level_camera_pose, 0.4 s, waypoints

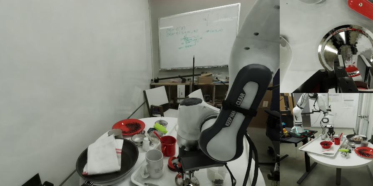R 164 487 464, 0 100 10, -100 1 -8, 22. Camera 527, -2 24 97, 100 7 0
R541622366500600510400501492022

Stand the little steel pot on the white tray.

R544595378499600509401500486022
